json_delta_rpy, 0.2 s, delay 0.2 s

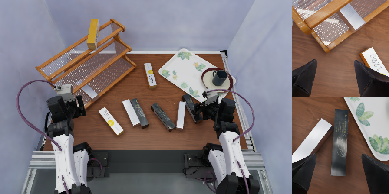R 247 -278 117, 78 34 -52, 41 -91 2, 86. L 222 364 173, 81 15 -57, 18 -98 0, 69. Camera -168 16 966, 49 -1 -87, 0 -100 1

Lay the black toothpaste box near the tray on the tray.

{"right": {"position": {"x": 0.0, "y": -0.2, "z": -0.1}}, "left": {"grip": 0.81}}
